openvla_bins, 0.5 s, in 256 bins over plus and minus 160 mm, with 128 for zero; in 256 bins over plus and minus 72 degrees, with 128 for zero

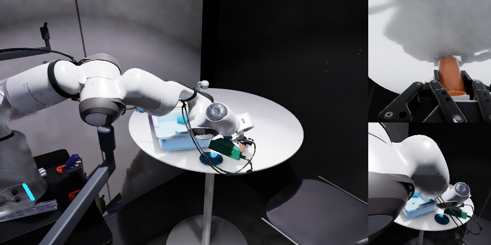R 259 93 1177, 44 38 81, -77 -31 56, 39. Camera 673, 0 -88 -48

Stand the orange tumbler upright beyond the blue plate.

128 128 128 128 128 128 0
